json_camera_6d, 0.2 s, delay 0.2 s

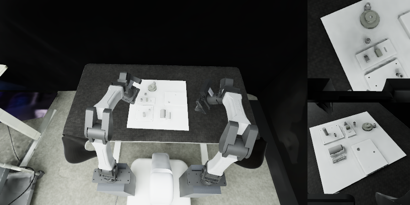R 263 14 965, -64 4 77, 49 -75 45, 74. L -140 -1 1047, 25 13 96, 88 40 -28, 32. Camera 969, -1 -52 -85
{"right": {"position": [0.263, 0.014, 0.965], "rotation": [-0.590, -0.663, -0.462, 0.490, -0.748, 0.448], "gripper": 0.074}, "left": {"position": [-0.140, -0.001, 1.047], "rotation": [0.417, -0.909, 0.017, 0.875, 0.396, -0.277], "gripper": 0.032}}

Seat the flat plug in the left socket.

{"right": {"position": [0.263, 0.014, 0.965], "rotation": [-0.590, -0.661, -0.463, 0.488, -0.749, 0.447], "gripper": 0.074}, "left": {"position": [-0.170, -0.008, 0.999], "rotation": [0.559, -0.783, -0.273, 0.679, 0.621, -0.391], "gripper": 0.055}}
